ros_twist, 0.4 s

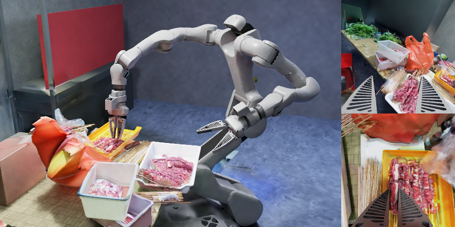R 638 -27 119, 13 16 -98, 75 -67 -1, 20. L 354 434 248, 93 -1 -37, 11 -95 30, 116. Camera 970 1686 874, -32 -88 -34, -94 34 0

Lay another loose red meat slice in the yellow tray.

right_twist: {linear: {x: 0.004, y: -0.002, z: -0.024}, angular: {x: 0.00, y: 0.00, z: 0.00}}
right_gripper: {position: 0.018}
left_twist: {linear: {x: 0.000, y: 0.000, z: 0.000}, angular: {x: 0.00, y: 0.00, z: 0.00}}
left_gripper: {position: 0.116}
